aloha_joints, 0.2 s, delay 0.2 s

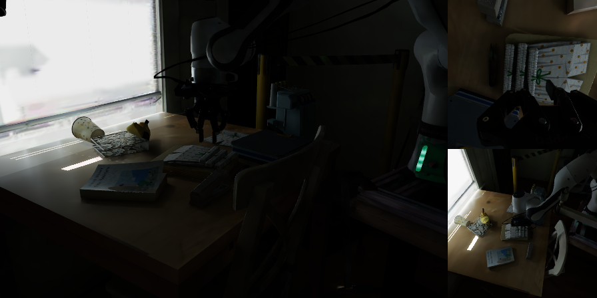R joints 62 35 -20 -103 15 135 91, 472 455 98, 0 0 -100, 83 56 0, 38. Camera -438 1104 449, 75 -58 -33, -62 -79 0
[1.080, 0.611, -0.345, -1.790, 0.261, 2.353, 1.591, 0.43]

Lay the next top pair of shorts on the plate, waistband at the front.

[1.069, 0.643, -0.329, -1.806, 0.283, 2.400, 1.606, 0.43]
